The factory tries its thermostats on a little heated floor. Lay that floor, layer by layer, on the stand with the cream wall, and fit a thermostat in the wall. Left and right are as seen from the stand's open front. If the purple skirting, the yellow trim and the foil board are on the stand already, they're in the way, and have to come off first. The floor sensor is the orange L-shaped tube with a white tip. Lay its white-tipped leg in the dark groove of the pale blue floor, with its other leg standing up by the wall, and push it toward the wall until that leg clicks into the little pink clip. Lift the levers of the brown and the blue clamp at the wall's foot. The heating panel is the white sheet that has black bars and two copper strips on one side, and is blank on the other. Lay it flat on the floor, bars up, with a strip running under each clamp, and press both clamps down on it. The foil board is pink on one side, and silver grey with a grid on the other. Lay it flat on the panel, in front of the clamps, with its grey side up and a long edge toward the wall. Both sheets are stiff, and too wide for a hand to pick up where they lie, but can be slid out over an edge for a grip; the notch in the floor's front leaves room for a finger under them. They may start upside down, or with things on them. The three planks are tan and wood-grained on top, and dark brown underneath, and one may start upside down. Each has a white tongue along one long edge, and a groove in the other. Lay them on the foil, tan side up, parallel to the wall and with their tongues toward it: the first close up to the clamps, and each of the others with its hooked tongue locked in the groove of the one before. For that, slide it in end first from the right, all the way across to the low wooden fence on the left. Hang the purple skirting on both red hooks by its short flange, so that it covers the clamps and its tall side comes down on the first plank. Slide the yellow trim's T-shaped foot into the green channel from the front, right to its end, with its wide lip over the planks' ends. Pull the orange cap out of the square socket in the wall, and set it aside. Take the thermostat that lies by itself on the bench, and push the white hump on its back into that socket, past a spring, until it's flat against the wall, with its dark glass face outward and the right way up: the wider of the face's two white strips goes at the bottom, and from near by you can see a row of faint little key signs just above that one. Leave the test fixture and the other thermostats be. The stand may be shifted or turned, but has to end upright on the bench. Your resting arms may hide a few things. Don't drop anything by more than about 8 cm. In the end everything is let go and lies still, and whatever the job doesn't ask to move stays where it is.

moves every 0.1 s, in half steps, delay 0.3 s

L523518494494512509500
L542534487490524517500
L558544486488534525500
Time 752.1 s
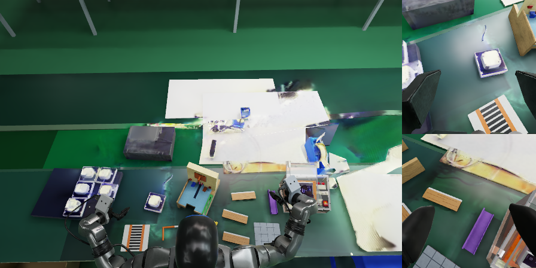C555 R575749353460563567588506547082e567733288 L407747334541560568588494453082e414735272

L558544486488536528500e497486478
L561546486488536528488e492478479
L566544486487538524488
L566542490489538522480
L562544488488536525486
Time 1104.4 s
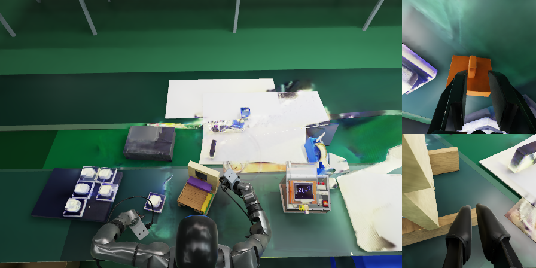C555 R514777376434552555564500577007e550743306 L413783324485598516424499435022e411707288

L507482503
L507488503
L505494504
L504496502
L503496505
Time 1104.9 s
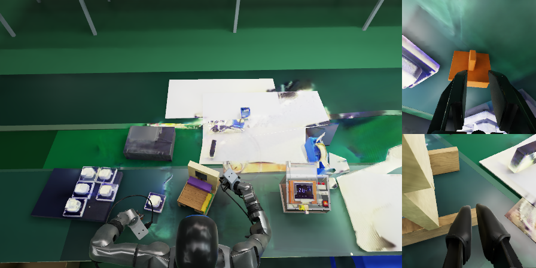C555 R514777376434552555564500577007e550743306 L413780324486598516424499435022e411705286

L503496505
L505496504
L504498502
hold
hold
hold
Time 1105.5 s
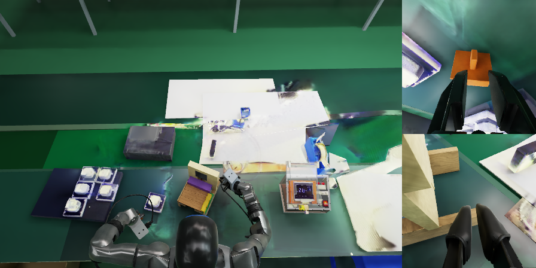C555 R514777376434552555564500577007e550743306 L414779324486598516424500435022e411705286

L520494522497486495500
L540488543494472492500
L534490538495474493500
L528494537495470493500
L529498545494466492500
L537500560495460489540
L530502560493456490540
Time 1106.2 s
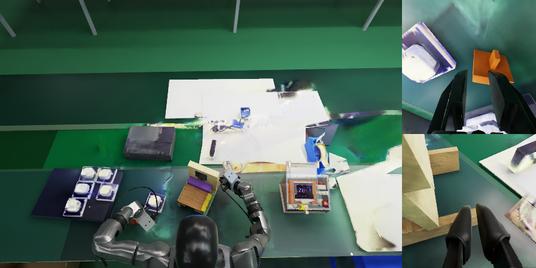C555 R514777376434552555564500577007e550743306 L420778330488599511432500426022e412708291

L516502540495470493526
L514502537497472495517
L514500537497474495511
L520500542498474494506
L508498529499482496500
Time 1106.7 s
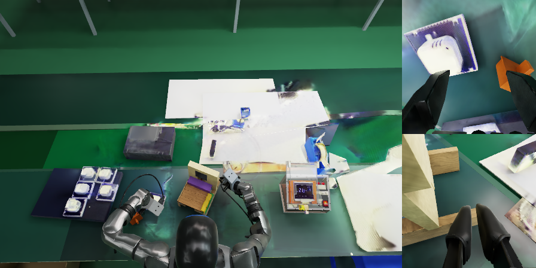C555 R514777376434552555564500577007e550743306 L426779340493600503453500412064e415715300

L509498523499486496500
L510498525499486496500
L513498525502488496500
L509498523500488497500
L510498522500488497500
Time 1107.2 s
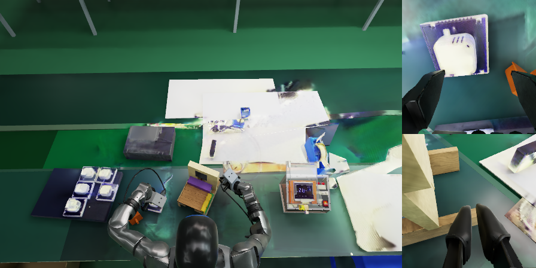C555 R514777376434552555564500577007e550743306 L429780345496600500466498406072e418718306

L513498522500490497500
L510496522500490497500
L508496519502492496500
L506494513
L504494509
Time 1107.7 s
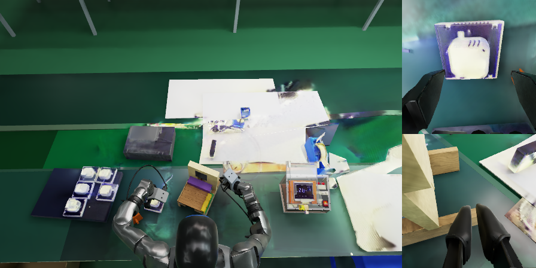C555 R514777376434552555564500577007e550743306 L431780349498600498474497403072e421719309

L505496507
L505496507
L505496507
L503496505
L503496505
L502498503
hold
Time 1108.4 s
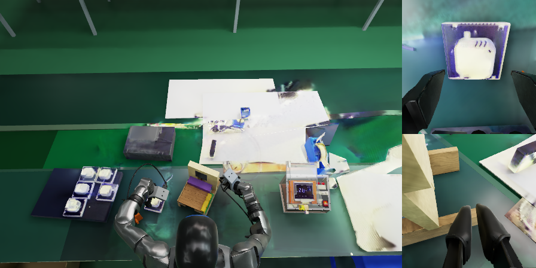C555 R514777376434552555564500577007e550743306 L431780350499600498477498403072e422720310

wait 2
L502516499
L503528500500500503500
L500534500
L493530497
L489526495
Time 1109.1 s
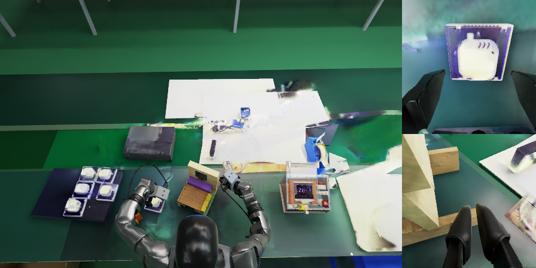C555 R514777376434552555564500577007e550743306 L433781351500600499477499403072e422720310

L491524494
L494524495
L494522495
L494522495
L493518493
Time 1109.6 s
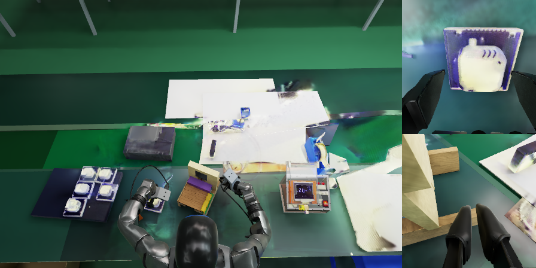C555 R514777376434552555564500577007e550743306 L433786351499600499478499402072e424723311

L494514495
L494508495
L494508495500502503460
L493506493500502503460
L493506493500500503460
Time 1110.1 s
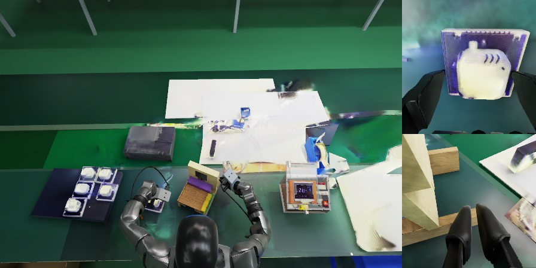C555 R514777376434552555564500577007e550743306 L433789351499600499478499402072e425725312

L494504499501500502460
L494506499501500502460
L494504499501500502460
L497504500
L496504498
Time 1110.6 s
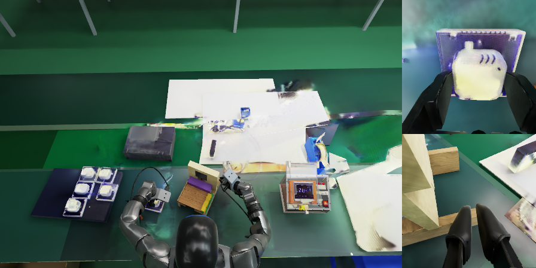C555 R514777376434552555564500577007e550743306 L433789351499600498478498403051e425725311

L496504498
L497504500
L497504500
L496504498
L497504500
L497504500
L498480497
L498456497
L505432487
L517416486
